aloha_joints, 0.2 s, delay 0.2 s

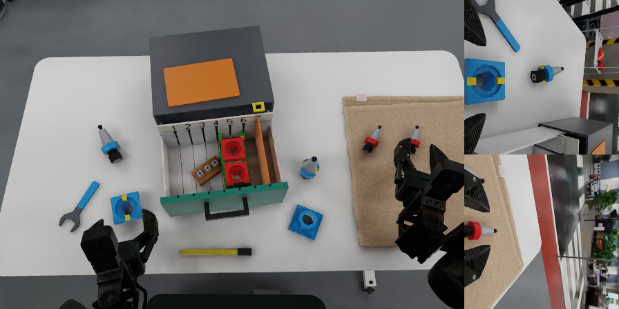R joints -52 -65 106 -97 -79 -41 -54, 519 -426 87, 88 -34 -34, -36 -93 0, 45. L joints 31 23 -11 -134 32 28 44, 370 244 60, 81 21 -55, 25 -97 -1, 85. Camera 174 -3 850, 39 1 -92, 0 -100 -1
[0.547, 0.395, -0.198, -2.331, 0.560, 0.486, 0.773, 0.90, -0.906, -1.138, 1.842, -1.689, -1.385, -0.712, -0.945, 0.48]

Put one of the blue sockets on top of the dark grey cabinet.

[0.487, 0.366, -0.228, -2.175, 0.524, 0.404, 0.723, 0.89, -0.908, -1.138, 1.843, -1.691, -1.386, -0.709, -0.945, 0.49]
